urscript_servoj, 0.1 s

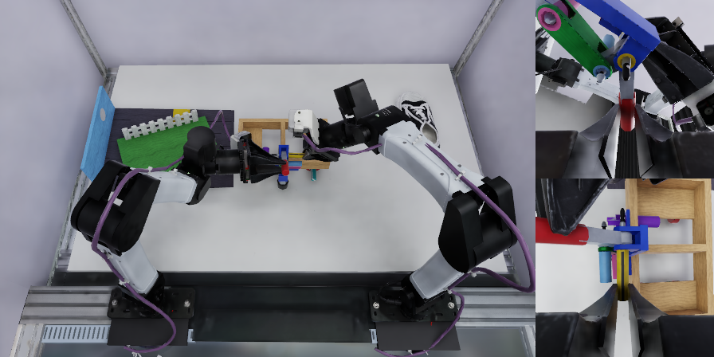R joints 26 92 75 -38 -38 -54, 315 -58 176, 13 75 -64, 99 -3 17, 11. L joints -25 99 39 52 57 -117, 272 5 194, 13 -99 -9, 56 0 83, 16. Camera -181 12 955, 48 2 -88, 1 -100 -2
servoj([0.4600, 1.6004, 1.3090, -0.6672, -0.6644, -0.9379]) # right
rq_move(222) # right
servoj([-0.4436, 1.7226, 0.6802, 0.9059, 0.9967, -2.0444]) # left
rq_move(209) # left

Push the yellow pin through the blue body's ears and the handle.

servoj([0.4589, 1.6029, 1.3182, -0.6825, -0.6801, -0.9515]) # right
rq_move(255) # right
servoj([-0.4420, 1.7194, 0.6744, 0.9127, 1.0030, -2.0309]) # left
rq_move(255) # left
